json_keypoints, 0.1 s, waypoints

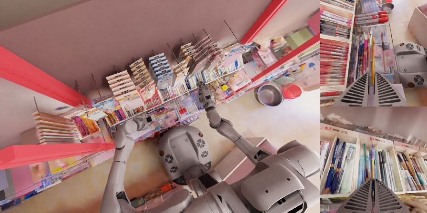R 510 -252 293, 87 -30 -39, -21 -94 27, 4. L 422 188 282, 13 -48 -87, -99 3 -16, 13. Camera 251 209 1310, 21 -10 -97, -41 -91 0
{"right": {"points": [405.8, -215.8, 339.7, 512.5, -240.6, 289.3, 507.5, -263.5, 295.8]}, "left": {"points": [406.1, 244.9, 386.8, 405.5, 188.3, 279.7, 437.8, 187.5, 285.0]}}

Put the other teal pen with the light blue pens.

{"right": {"points": [406.2, -216.7, 339.8, 514.5, -234.5, 287.7, 507.0, -269.5, 297.3]}, "left": {"points": [404.4, 239.9, 377.8, 403.7, 184.0, 270.4, 435.8, 183.1, 275.6]}}
